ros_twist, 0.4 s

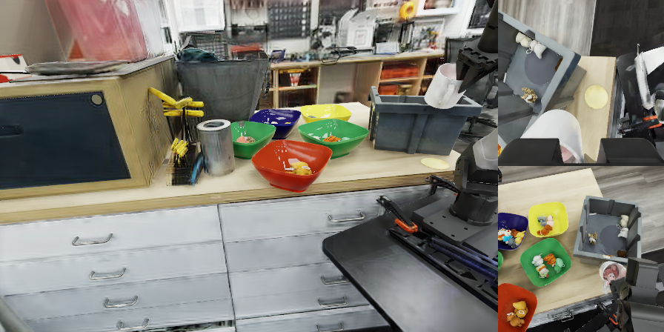R 164 -141 244, 26 -45 -86, -90 20 -38, 7. Camera -182 564 386, 82 -33 -48, -41 -91 -6

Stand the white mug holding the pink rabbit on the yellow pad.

twist: {linear: {x: -0.041, y: 0.016, z: -0.104}, angular: {x: 0.19, y: -0.05, z: -0.54}}
gripper: {position: 0.000}
